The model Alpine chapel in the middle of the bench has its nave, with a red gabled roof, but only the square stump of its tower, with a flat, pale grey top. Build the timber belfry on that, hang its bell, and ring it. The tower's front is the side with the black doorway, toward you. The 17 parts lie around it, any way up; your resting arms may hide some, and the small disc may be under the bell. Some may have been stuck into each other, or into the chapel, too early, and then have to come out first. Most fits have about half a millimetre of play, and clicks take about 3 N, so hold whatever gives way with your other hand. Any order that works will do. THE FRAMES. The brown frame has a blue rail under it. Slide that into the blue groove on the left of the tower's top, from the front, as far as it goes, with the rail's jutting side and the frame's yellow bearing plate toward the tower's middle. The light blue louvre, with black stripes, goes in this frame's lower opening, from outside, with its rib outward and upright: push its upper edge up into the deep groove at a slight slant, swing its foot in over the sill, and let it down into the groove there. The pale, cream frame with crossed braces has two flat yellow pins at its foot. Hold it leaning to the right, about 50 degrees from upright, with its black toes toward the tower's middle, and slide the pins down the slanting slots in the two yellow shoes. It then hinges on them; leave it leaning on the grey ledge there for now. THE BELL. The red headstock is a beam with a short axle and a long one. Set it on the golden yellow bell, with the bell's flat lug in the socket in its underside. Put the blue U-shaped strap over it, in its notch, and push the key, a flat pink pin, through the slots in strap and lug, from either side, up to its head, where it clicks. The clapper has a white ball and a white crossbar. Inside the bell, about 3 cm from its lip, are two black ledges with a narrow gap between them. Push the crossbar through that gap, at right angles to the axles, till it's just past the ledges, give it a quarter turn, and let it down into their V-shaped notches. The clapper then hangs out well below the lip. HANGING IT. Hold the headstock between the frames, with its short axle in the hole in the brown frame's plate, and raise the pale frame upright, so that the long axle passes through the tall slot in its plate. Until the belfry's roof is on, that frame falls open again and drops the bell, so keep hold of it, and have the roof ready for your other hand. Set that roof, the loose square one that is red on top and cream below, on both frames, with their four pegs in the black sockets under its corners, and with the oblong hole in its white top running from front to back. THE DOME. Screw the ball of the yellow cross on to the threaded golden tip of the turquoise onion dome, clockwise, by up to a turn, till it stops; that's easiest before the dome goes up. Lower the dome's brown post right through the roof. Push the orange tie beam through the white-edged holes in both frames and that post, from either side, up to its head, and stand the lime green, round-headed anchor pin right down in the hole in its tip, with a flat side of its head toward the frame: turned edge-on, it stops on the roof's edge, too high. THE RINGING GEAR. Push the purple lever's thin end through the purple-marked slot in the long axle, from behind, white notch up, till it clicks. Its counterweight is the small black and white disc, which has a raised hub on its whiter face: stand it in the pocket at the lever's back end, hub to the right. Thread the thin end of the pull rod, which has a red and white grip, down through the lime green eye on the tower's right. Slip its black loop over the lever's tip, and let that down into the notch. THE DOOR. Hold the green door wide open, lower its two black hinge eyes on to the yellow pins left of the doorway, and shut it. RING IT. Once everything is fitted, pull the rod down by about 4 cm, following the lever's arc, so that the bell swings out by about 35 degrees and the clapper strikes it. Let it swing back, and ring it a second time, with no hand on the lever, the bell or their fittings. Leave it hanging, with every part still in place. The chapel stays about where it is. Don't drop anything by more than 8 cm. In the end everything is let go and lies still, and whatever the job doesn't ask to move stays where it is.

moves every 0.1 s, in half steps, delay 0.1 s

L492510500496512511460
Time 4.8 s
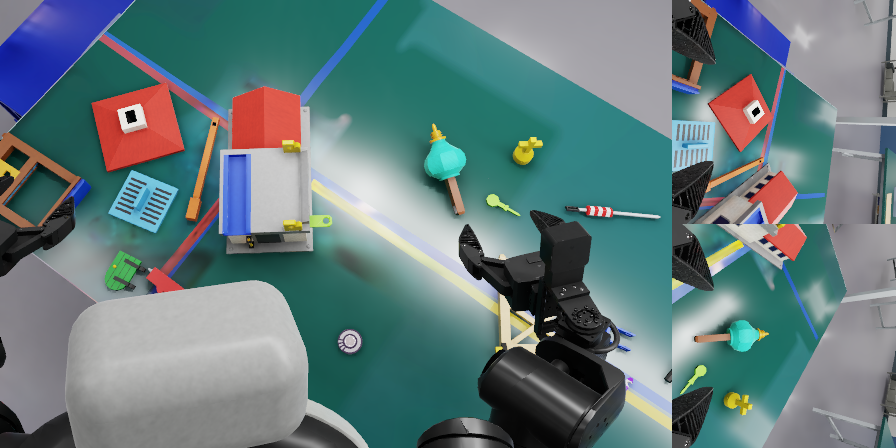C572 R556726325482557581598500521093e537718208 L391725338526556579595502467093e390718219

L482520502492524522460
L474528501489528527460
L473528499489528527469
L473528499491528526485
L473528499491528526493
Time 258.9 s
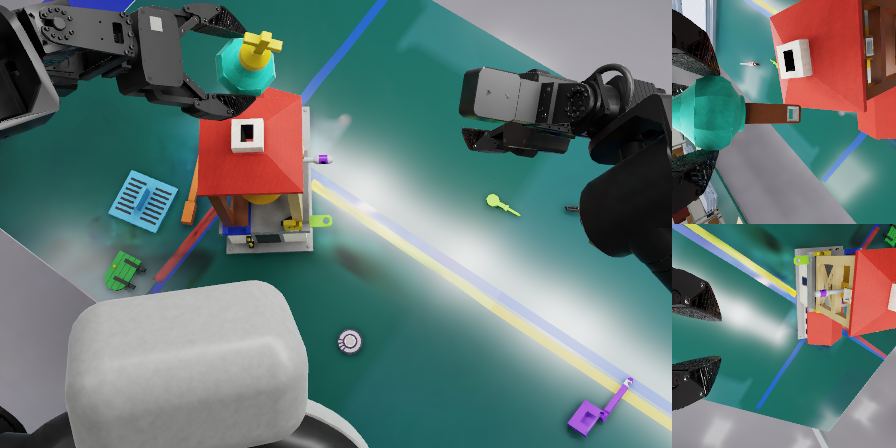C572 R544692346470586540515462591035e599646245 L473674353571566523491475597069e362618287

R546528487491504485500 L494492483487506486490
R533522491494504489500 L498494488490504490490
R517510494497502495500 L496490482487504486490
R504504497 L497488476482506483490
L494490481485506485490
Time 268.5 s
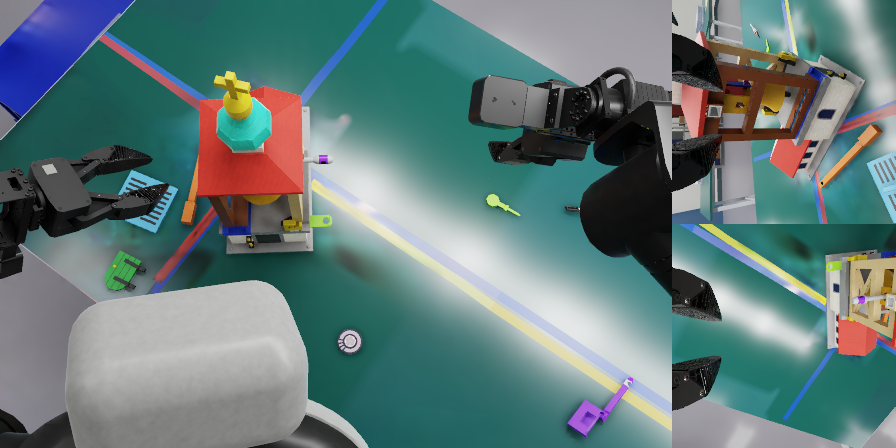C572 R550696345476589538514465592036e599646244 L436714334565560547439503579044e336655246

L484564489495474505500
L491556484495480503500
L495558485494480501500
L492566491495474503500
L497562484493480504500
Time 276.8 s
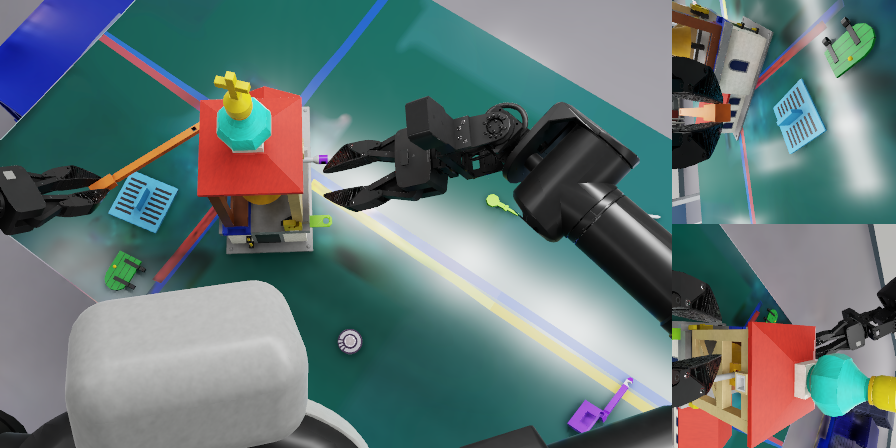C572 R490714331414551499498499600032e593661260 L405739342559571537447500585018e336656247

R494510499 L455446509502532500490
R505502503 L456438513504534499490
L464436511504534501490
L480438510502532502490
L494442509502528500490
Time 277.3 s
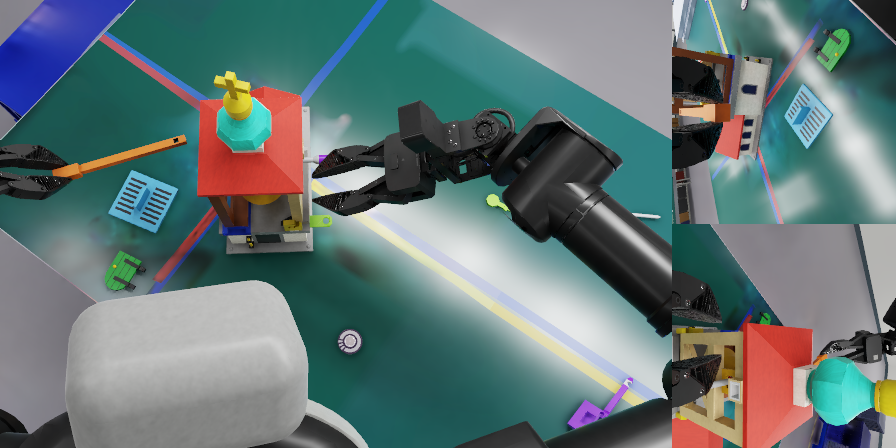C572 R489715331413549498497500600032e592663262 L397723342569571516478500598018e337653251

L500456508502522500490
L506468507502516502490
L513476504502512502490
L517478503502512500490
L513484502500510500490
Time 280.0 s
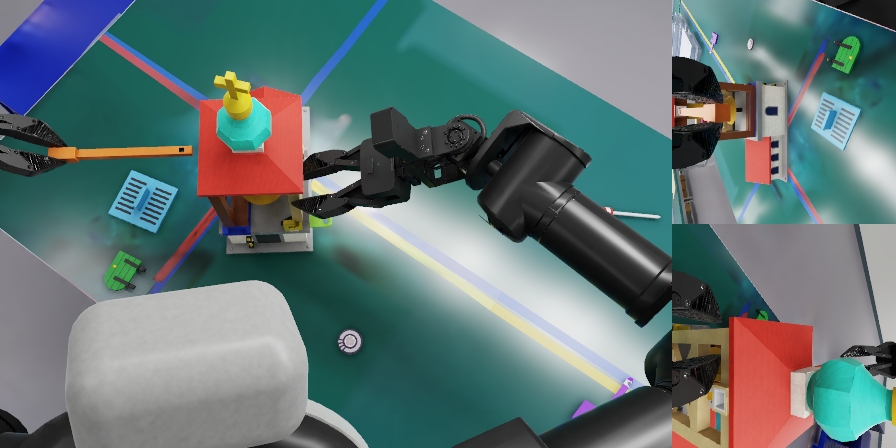C572 R481720331413549498497500600032e589666266 L402713343571570503498498600018e338648259

R496506499
hold
hold
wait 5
R500500500500502500468
R500500500500502500468
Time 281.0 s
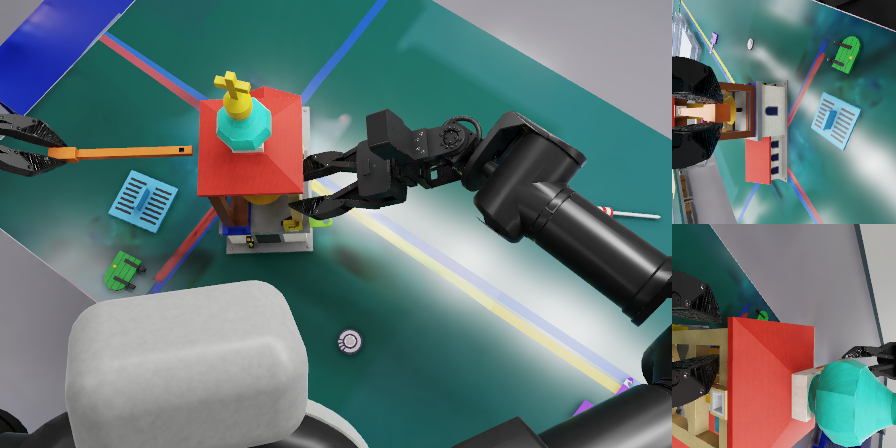C572 R480721331413549498498500600024e589666267 L402713343571570503498498600018e338648259

R499498496500500500477
R500498502502500500485
R502498502502500500485
R502498502500500500485
R500498500
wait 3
L502498498498500500490
L502496498
L508496498
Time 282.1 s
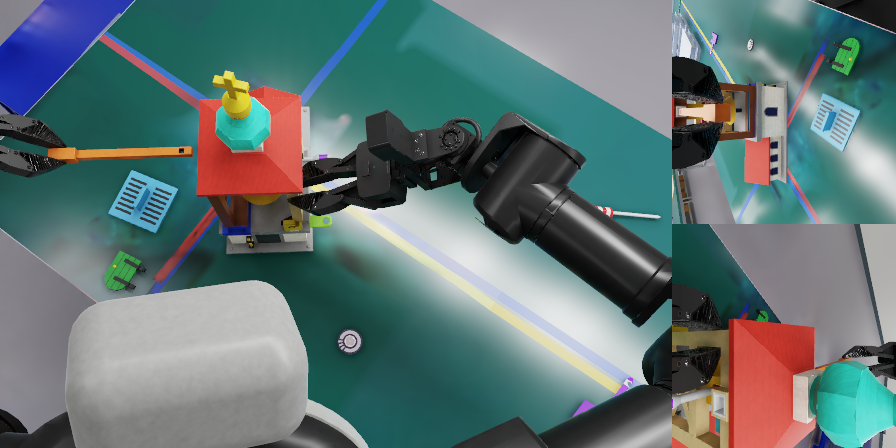C572 R480720331413549498498500600016e589666266 L402713343571571502498499600018e338648259

L512498500
L513500502
L508500500
L506500499
hold
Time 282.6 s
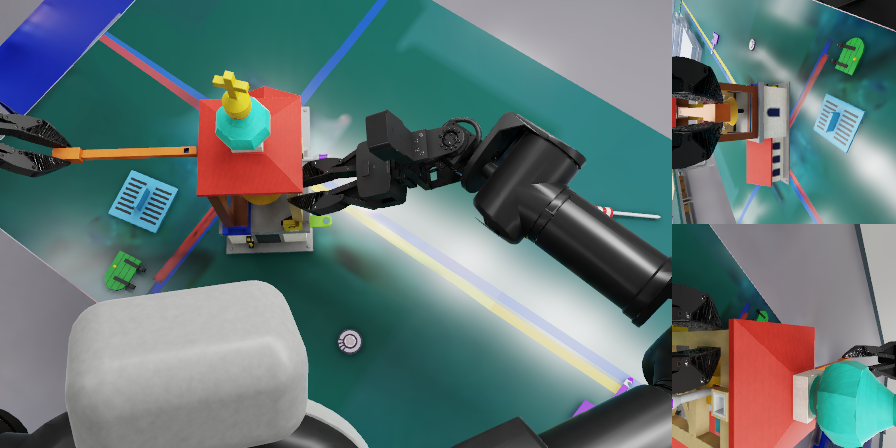C572 R480720331413549498498500600016e589666266 L404712342571570502498499600018e339647260

hold
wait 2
L500500502498500500490
L500502502
hold
hold
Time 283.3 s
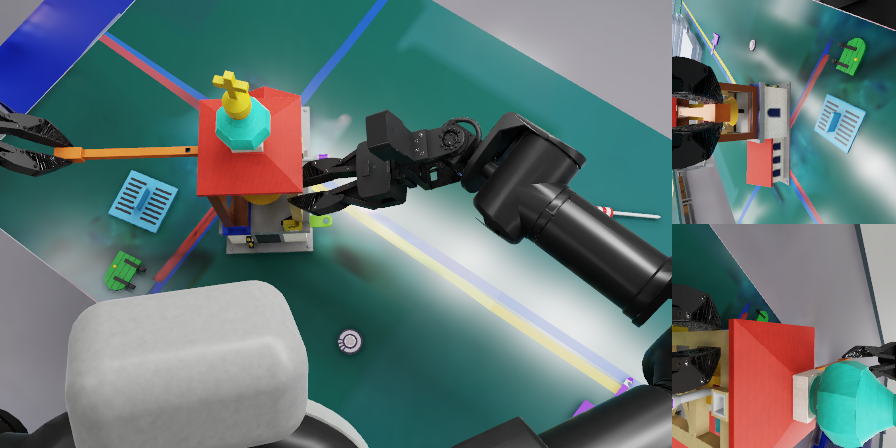C572 R480720331413549498498500600016e589666266 L404712343571571502498500600018e339647260

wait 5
L502500500
hold
hold
hold
hold
L502500500
L504500499
L506500499
L506500501
L506500501
L506500499
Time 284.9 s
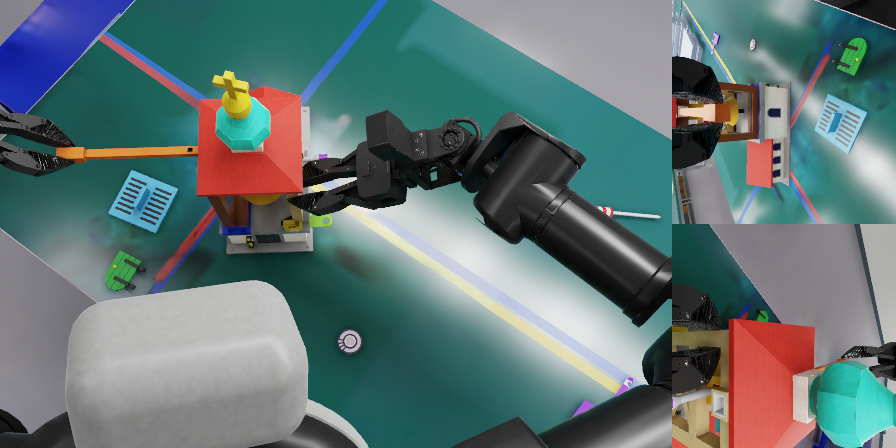C572 R480720331413549498498500600016e589666266 L405713343571571502498500600018e339647261

L508500498
L510498500
L510498500
L512498500
L513498502
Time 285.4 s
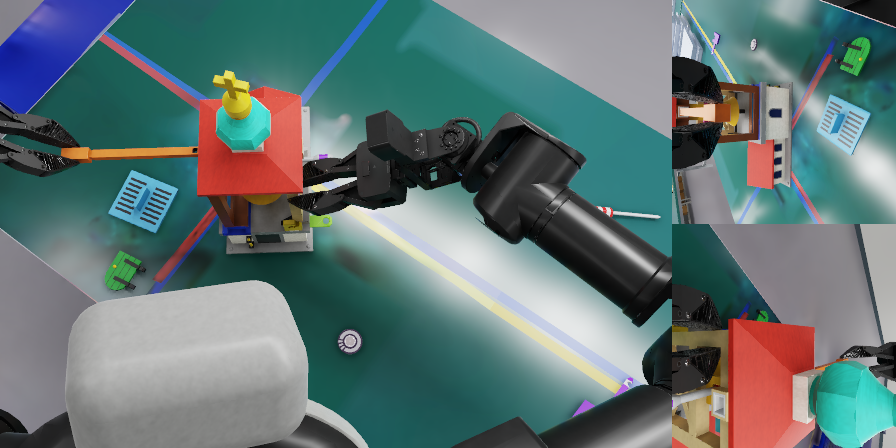C572 R480720331413549498498500600016e589666266 L407713343571571502498500600018e339646261

L515498501
L510500500
L508500500
L510500500
L512500500
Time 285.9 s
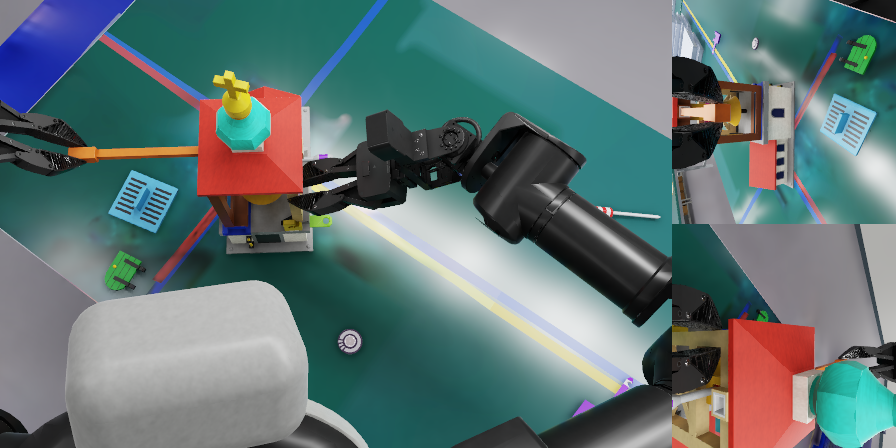C572 R480720331413549498498500600016e589666266 L409713343571571502498500600018e339646262

L512500500
L508500500
L510498500
L512500500
L512498500
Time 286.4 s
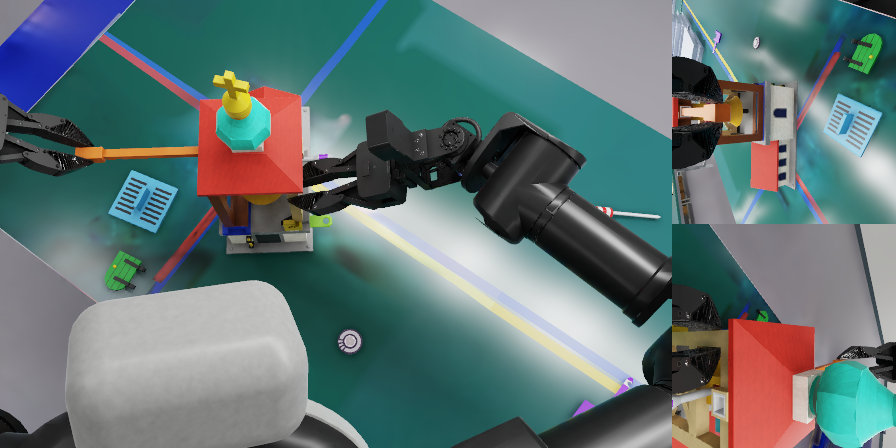C572 R480720331413549498498500600016e589666266 L412713343571571502498500600018e340645263

L513498502
L508498500
L510500500
L510500500
L512498500
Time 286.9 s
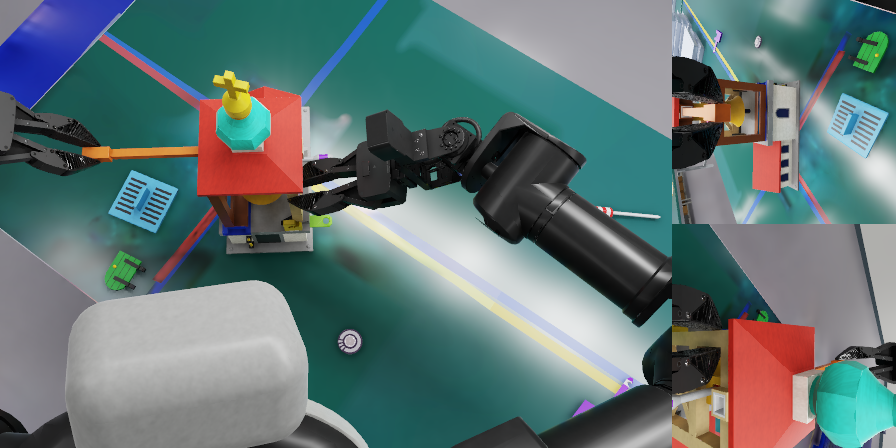C572 R480720331413549498498500600016e589666266 L414713343571571502498500600018e340645264

L513498502
L511498502
L510498500
L510500500
L512498500
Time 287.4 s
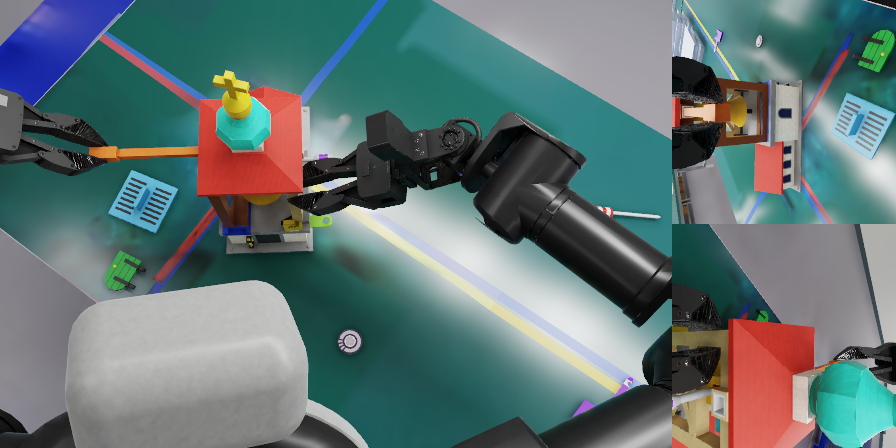C572 R480720331413549498498500600016e589666266 L417713343571571502498500600018e340644265

L513498502
L510498500
L504498501
hold
hold
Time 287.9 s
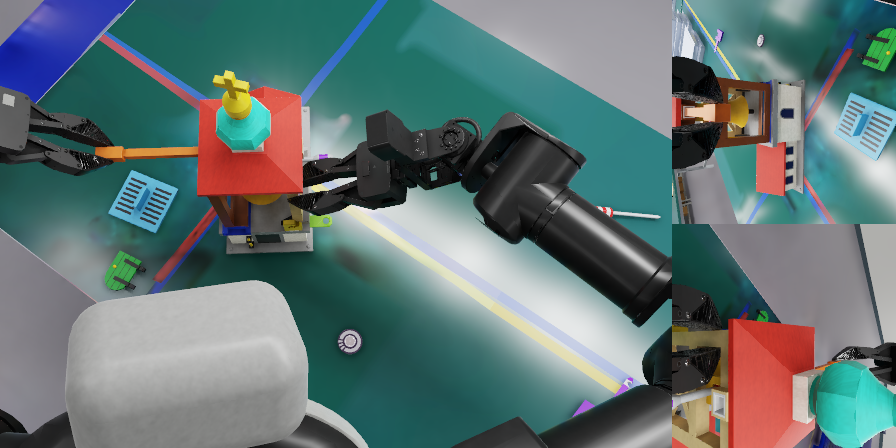C572 R480720331413549498498500600016e589666266 L419713343571571501498500600018e341643266

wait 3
L504500501
L510500500
L510500500
L512500500
L512500500
L512500500498500500490
L510500500
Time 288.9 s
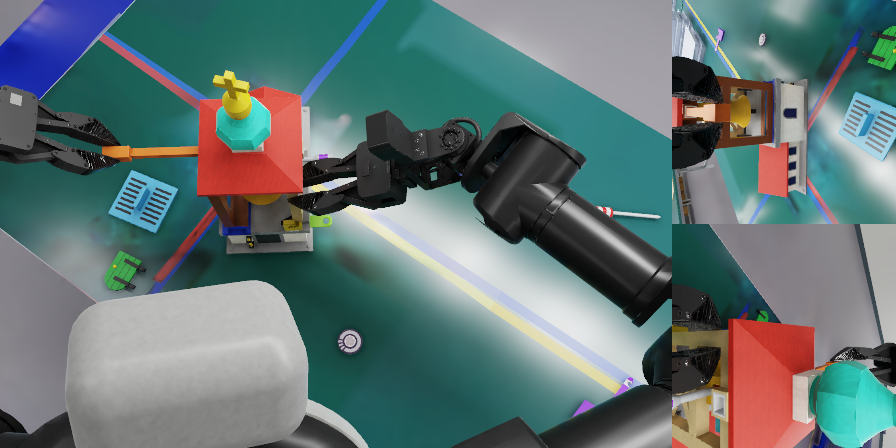C572 R480720331413549498498500600016e589666266 L421713343571571501498501600018e341643267

L512500500
L508500500
L510500500
L512500500
L512500500
